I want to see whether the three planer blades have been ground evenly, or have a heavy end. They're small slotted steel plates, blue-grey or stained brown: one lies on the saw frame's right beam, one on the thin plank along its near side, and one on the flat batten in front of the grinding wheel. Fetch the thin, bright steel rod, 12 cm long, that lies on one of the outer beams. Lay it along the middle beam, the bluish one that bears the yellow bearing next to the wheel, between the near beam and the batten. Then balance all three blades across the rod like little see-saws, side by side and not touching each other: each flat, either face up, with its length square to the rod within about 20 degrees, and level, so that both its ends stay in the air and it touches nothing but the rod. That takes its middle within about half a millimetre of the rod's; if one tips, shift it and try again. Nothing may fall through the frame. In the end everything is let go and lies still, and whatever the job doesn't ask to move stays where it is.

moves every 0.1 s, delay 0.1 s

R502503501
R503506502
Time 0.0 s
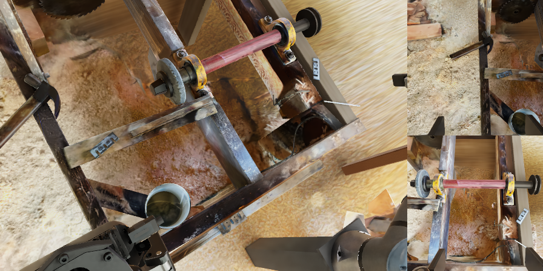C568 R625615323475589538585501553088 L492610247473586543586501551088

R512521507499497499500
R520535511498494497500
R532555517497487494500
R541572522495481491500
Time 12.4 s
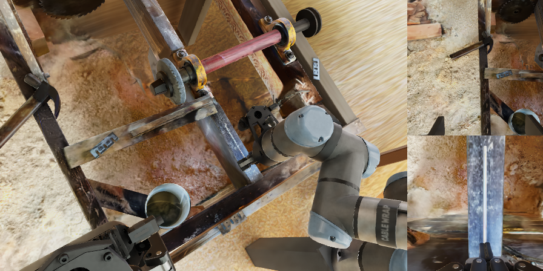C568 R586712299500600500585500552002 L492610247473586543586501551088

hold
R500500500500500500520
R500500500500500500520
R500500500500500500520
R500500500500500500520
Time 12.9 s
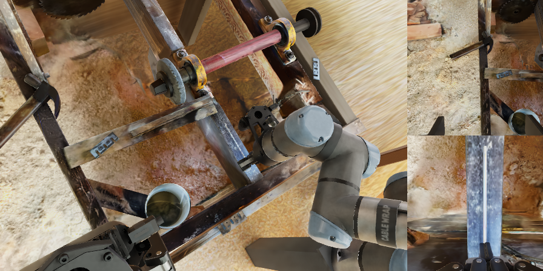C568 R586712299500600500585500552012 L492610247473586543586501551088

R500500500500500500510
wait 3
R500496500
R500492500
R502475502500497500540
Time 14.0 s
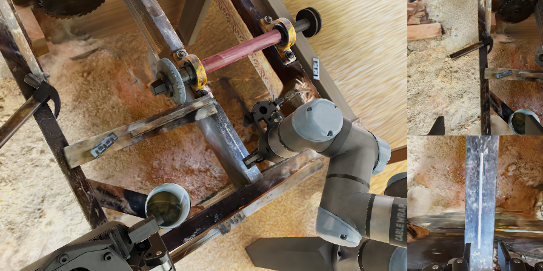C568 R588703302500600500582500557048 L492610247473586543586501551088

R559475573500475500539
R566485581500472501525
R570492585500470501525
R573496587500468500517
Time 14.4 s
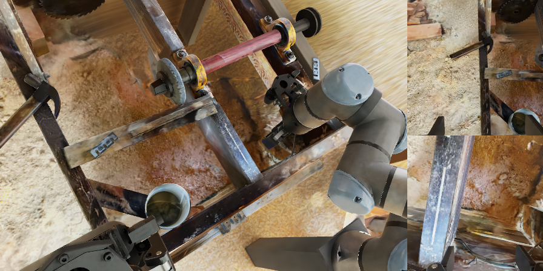C568 R603697320500600500568500573083 L492610247473586543586501551088

R573498588500467500500
R574499588500467500500
R574500589500467500500
R574501589500468500500
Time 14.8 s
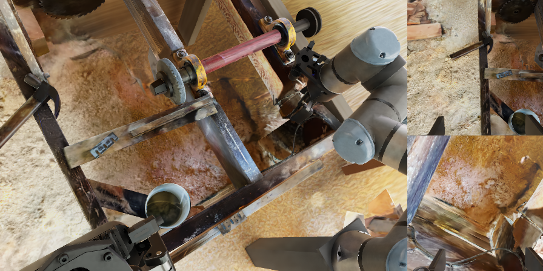C568 R620697341500600500546500589087 L492610247473586543586501551088

R574502588500469500500
R570506584500472500500
R567510579500475500500
R556513566501481500500
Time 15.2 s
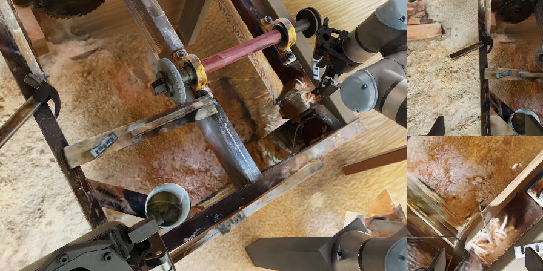C568 R637698361500600500522500597087 L492610247473586543586501551088

R546516554501485500500
R533514538501490500500
R522511526500494500500
R513507516500496500500
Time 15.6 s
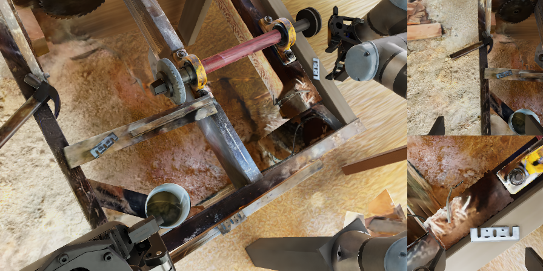C568 R648701373500600500511500599087 L492610247473586543586501551088

R507504510
R503502506
R501500503
R500500502
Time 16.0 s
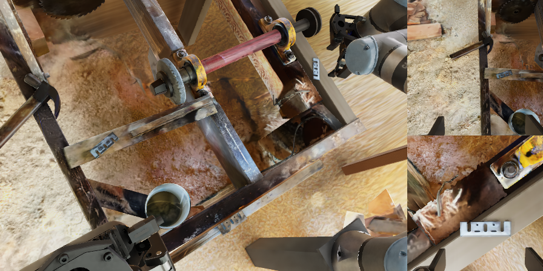C568 R649702375500600500509500600087 L492610247473586543586501551088

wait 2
R499502501
R499505501
R499511501
R499516501
R499521501
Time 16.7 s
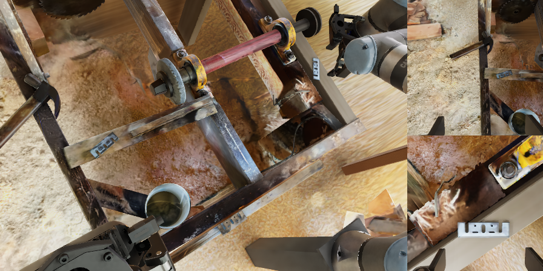C568 R649703376500600500509500600087 L492610247473586543586501551088

R499525500
R499525500
R499525499
R499521499
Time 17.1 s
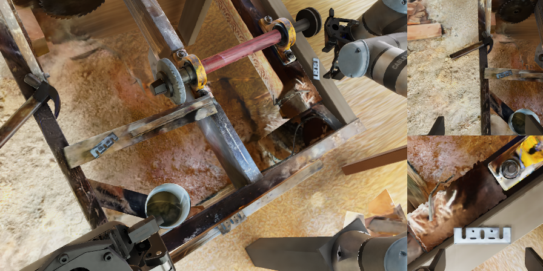C568 R649709376500600500509500600087 L492610247473586543586501551088

R500518499
R500513499
R500509498
R500505498
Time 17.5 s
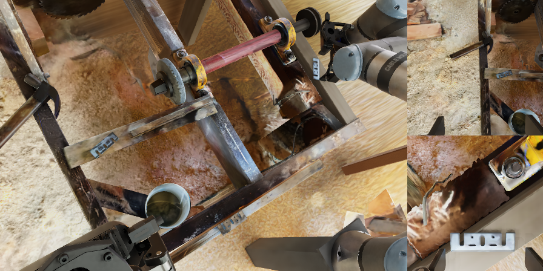C568 R649713377500600500509500600087 L492610247473586543586501551088

R500503498
R500502498
R500502498
R500501498
hold
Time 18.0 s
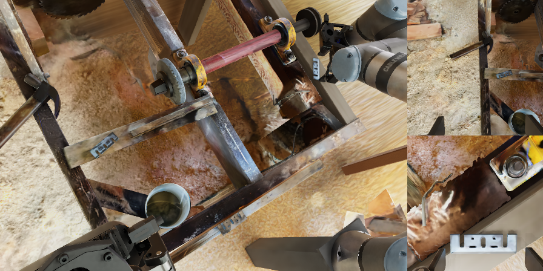C568 R649713376500600500509500600087 L492610247473586543586501551088

hold
hold
hold
R499500501
hold
hold
R500501501
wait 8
R500499500500500500478
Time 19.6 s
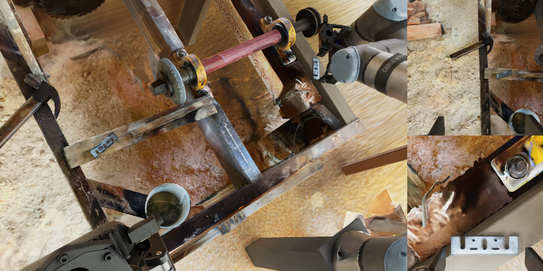C568 R649714376500600500509500600087 L492610247473586543586501551088

R500499500500500500478
R500499500500500500478
hold
R500500500500500500489
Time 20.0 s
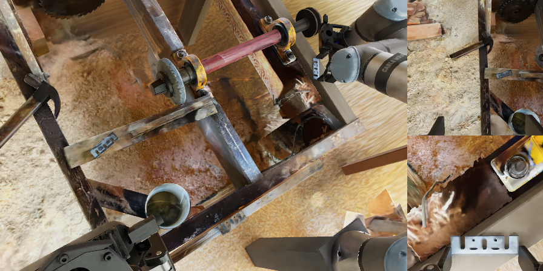C568 R649714377500600500509500600069 L492610247473586543586501551088

R500501498500500500495
R501502497
R501502498
R501502498
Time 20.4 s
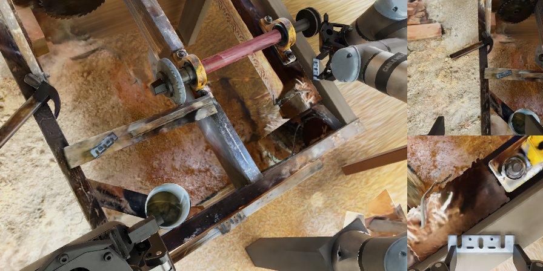C568 R649713377500600501509499600065 L492610247473586543586501551088

R501502498
R501502498
R501502497
R501502497
R501502497
R500502497499500500522
R500502497499500500522
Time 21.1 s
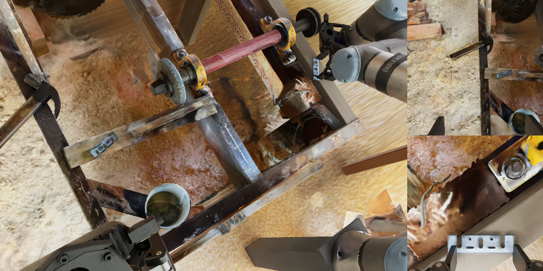C568 R649713377500600501509499600065 L492610247473586543586501551088

R501502497499500500522
R501502497499500500522
R500501499500500500512
hold
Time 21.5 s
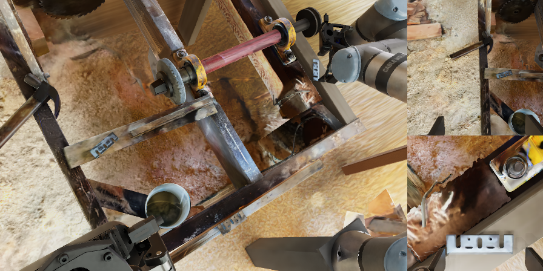C568 R649714376500600500509500600087 L492610247473586543586501551088

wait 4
R500499500
R500498500
R500493500
R500487499
R500491498
R499496497
R499502498
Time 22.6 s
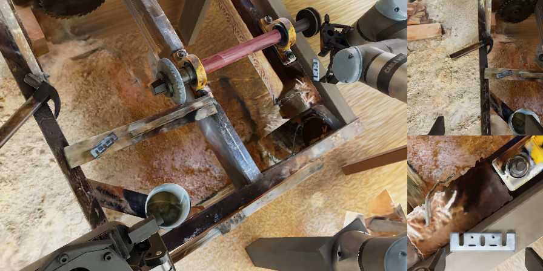C568 R649712375500600500509500600087 L492610247473586543586501551088

R499507498
R500507499
R500507499
R500505499
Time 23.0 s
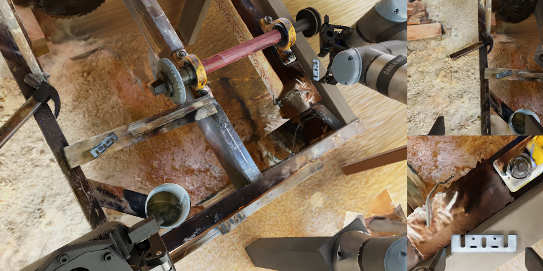C568 R649714375500600500509500600087 L492610247473586543586501551088

R500503500
hold
hold
hold
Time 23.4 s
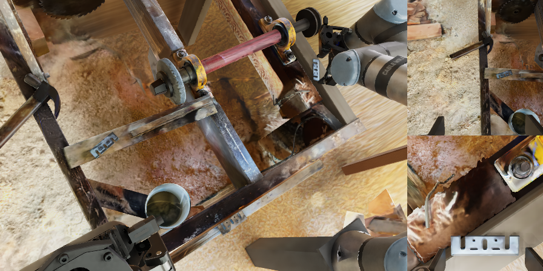C568 R649715375500600500509500600087 L492610247473586543586501551088

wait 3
R500499500500500500477
R500500500500500500478
R500500500500500500478
hold
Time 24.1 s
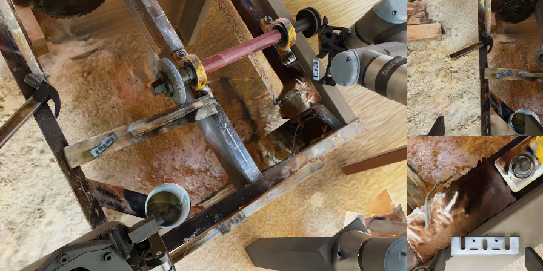C568 R649715375500600500509500600076 L492610247473586543586501551088

R500500500500500500489
R500500500500500500491
R500500500500500500491
R500500500500500500491
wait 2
R500496500
R500493500
R498476498500502500490
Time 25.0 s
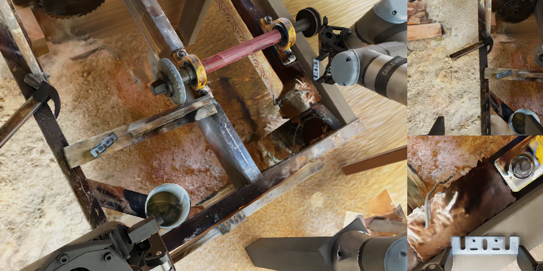C568 R649714375500600500509500600073 L492610247473586543586501551088

R496459498500505500490
R479450484500511500490
R462446471500516500490
R443458455500521500490
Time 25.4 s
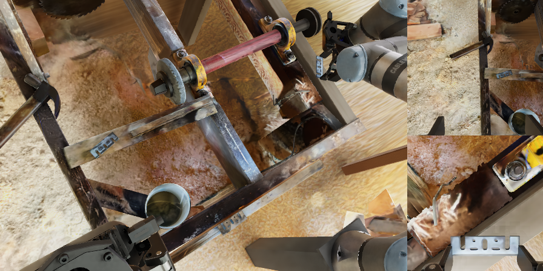C568 R646705373500600500514500599073 L492610247473586543586501551088

R430471444500525500490
R422484436500528500490
R417492432500531500490
R415496430500532500490
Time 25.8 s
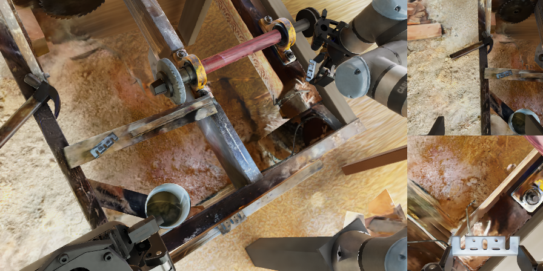C568 R629698360500600500535500594073 L492610247473586543586501551088

R414498429500533500490
R414499429500533500490
R414500429500533500490
R414503429500532500490
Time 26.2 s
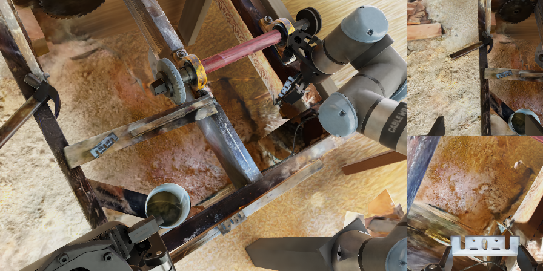C568 R608698343501600500559500581073 L492610247473586543586501551088

R414505430500531500490
R420514434500528500490
R426522439500525500490
R440528450500520500490
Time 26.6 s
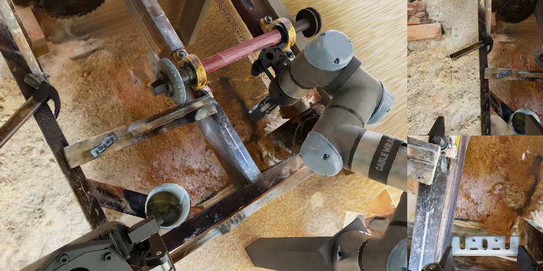C568 R587700327500600500577500563073 L492610247473586543586501551088

R453531460500515500490
R468525472500510500490
R479519481500507500490
R488512489500504500490
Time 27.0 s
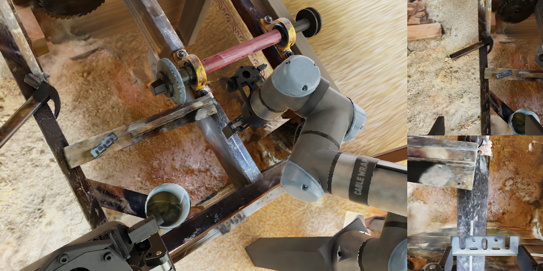C568 R576706319500600500584500554073 L492610247473586543586501551088

R494507494
R498504497
R499503498
R500502499
